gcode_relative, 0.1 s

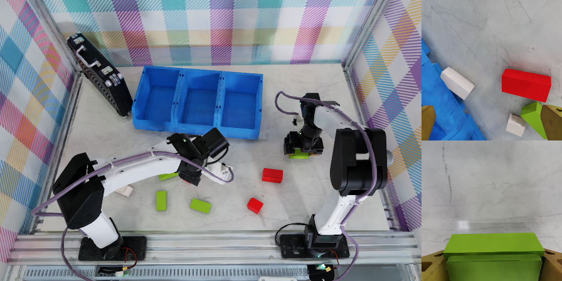R 303 -302 37, -2 3 -100, -2 -100 -3, 63. L 242 35 108, 41 -6 -91, -80 46 -39, 86. Camera -165 -12 950, 50 1 -87, -1 -100 -2

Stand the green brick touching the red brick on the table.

T1 G91 G1 X0.3 Y0.1 Z0.8 A-0.1 B-0.2 C0.1 S21.6
T2 G91 G1 X2.2 Y5.2 Z-6.0 A0.4 B3.2 C0.3 S87.3
